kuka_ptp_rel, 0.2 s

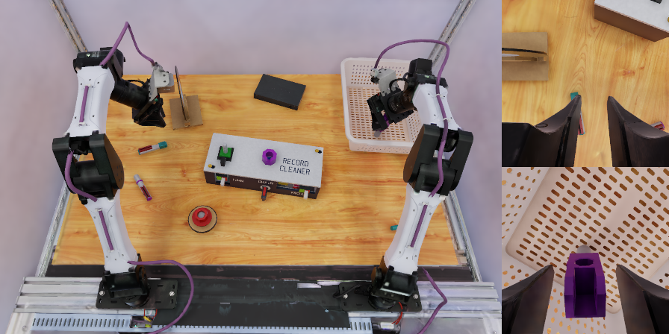R joints -13 131 114 -50 -20 -41, 513 -383 77, 43 26 -87, 53 -85 1, 63. L joints 7 123 122 -85 44 84, 431 265 187, 14 -69 -72, -98 -20 1, 27. Camera -171 17 974, 50 1 -87, 1 -100 0

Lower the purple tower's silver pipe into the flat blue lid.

R: PTP_REL {A1 -0.01, A2 -0.05, A3 -0.07, A4 0.02, A5 0.00, A6 -0.01}
R: GRIP(63.7)
L: GRIP(27.7)
